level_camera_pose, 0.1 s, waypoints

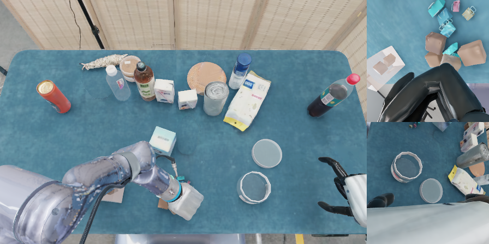R 344 618 81, -55 75 36, -6 -46 88, 102, tips -16 72 136, -21 160 137, -27 79 86, -39 82 70, -56 79 65. L -40 769 46, -56 83 4, 69 50 -53, 42, tips 10 94 117, 28 131 139, 30 80 88, 41 83 68, 58 79 64. Camera 846, 0 93 36, 100 0 0
R586655270445575536494454588102t500500500i500500500m500500500r500500500l500500500 L490692262444583504569550447042t500500500i500500500m500500500r500500500l500500500

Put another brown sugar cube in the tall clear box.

L493694261442581508564551442050i500501500
